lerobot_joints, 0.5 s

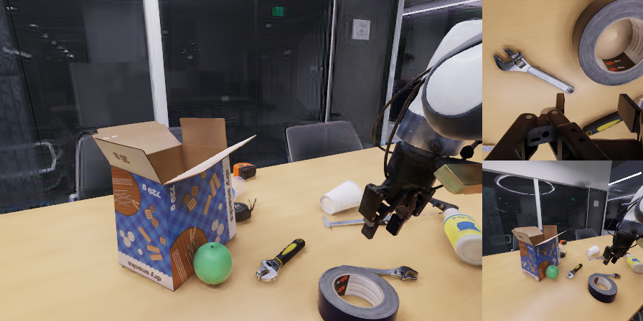R joints 3 -31 -1 -167 10 149 -5, 383 30 132, 23 13 -97, 1 99 14, 60. Camera 62 437 408, 88 -37 -29, -40 -92 -2
{"j1.pos": 3.3, "j2.pos": -31.2, "j3.pos": -1.4, "j4.pos": -166.5, "j5.pos": 10.2, "j6.pos": 149.3, "j7.pos": -4.9, "grip.pos": 67}

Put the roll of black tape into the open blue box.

{"j1.pos": 3.2, "j2.pos": -32.1, "j3.pos": 4.8, "j4.pos": -175.0, "j5.pos": 8.1, "j6.pos": 162.5, "j7.pos": -2.5, "grip.pos": 67}
